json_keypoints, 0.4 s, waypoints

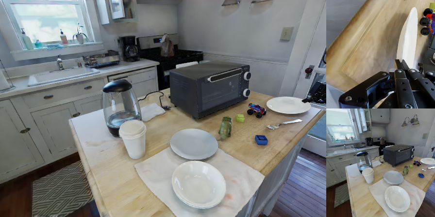R 409 -486 39, 55 60 -57, 39 42 82, 3. Camera 289 477 404, 71 -53 -46, -63 -78 -6
{"arm": {"points": [343.1, -558.4, 108.2, 404.9, -490.7, 29.8, 413.8, -480.9, 48.7]}}

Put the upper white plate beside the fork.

{"arm": {"points": [345.1, -559.4, 101.5, 406.0, -489.9, 24.2, 413.8, -481.3, 40.8]}}
